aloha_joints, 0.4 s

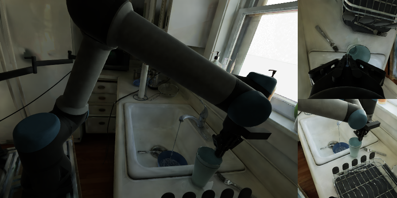R joints -217 -67 89 -106 -93 67, 557 -269 154, -10 3 -99, -96 25 10, 4. Camera 82 -461 525, 50 76 -42, 86 -49 14
[-3.793, -1.165, 1.549, -1.858, -1.615, 1.174, 0.05]

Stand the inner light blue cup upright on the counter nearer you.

[-3.792, -1.223, 1.404, -1.658, -1.615, 1.175, 0.00]
